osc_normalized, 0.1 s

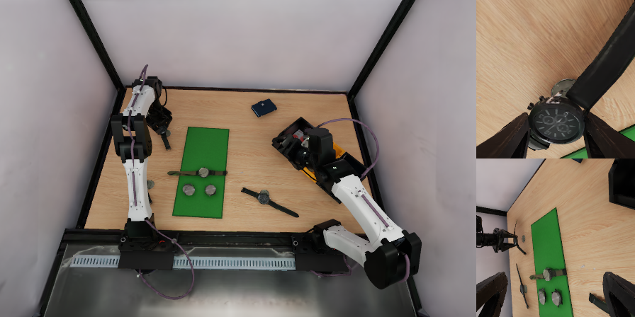R 282 -153 214, 64 51 -57, -15 -65 -75, 80. L 467 325 50, -1 -1 -100, 77 -64 0, 44. Camera -203 19 972, 50 -2 -87, 1 -100 3

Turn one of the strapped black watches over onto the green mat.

[0.069, 0.063, 0.008, 0.148, 0.128, 0.084, -0.72, -0.060, -0.087, 0.069, -0.046, -0.102, -0.102, 0.29]
